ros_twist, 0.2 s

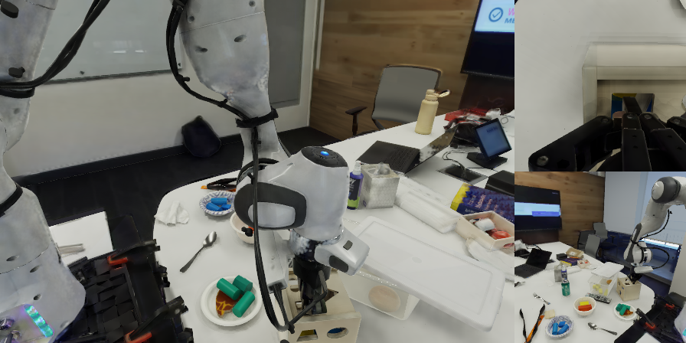R 441 -200 120, 0 0 -100, 42 91 0, 0. Camera 137 -514 651, 46 76 -45, 86 -51 0

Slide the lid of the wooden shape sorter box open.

twist: {linear: {x: 0.073, y: -0.036, z: -0.001}, angular: {x: 0.00, y: 0.00, z: 0.00}}
gripper: {position: 0.000}
